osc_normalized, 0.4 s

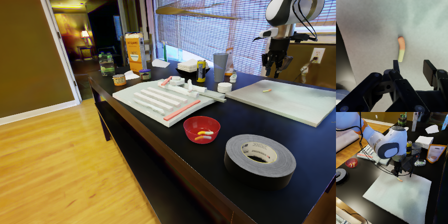R 491 -378 108, 1 -3 -100, -96 27 -2, 40. Camera 180 503 337, 71 -53 -46, -62 -78 -6

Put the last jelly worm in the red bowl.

[0.003, -0.048, -0.036, 0.000, 0.000, 0.005, 0.09]
